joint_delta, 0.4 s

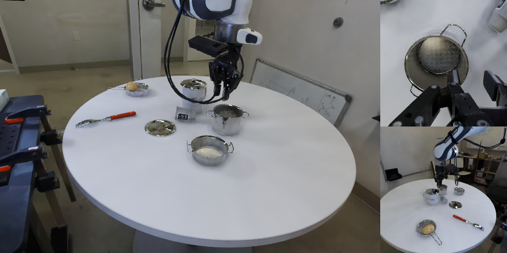R joints -2 47 -1 -86 0 133 -11, 710 -28 104, -1 0 -100, -14 99 1, 37. Camera 311 -599 393, 39 76 -52, 90 -43 6

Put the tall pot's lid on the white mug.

R503501495499501503499499
